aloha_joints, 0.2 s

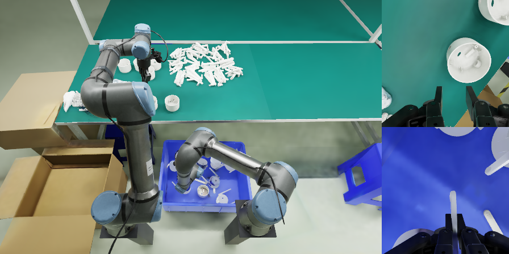R joints -38 -192 -75 -2 90 13, 427 33 122, -1 0 -100, 62 -79 0, 7. L joints -86 -129 -61 -88 97 63, 719 257 868, -14 12 -98, -86 -50 7, 30. Camera -199 -3 1726, 57 -1 -82, -1 -100 1
[-1.504, -2.243, -1.061, -1.539, 1.700, 1.099, 0.35, -0.655, -3.358, -1.309, -0.042, 1.579, 0.235, 0.08]

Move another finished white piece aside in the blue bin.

[-1.504, -2.243, -1.061, -1.539, 1.700, 1.099, 0.35, -0.634, -3.464, -1.148, -0.101, 1.572, 0.278, 0.00]
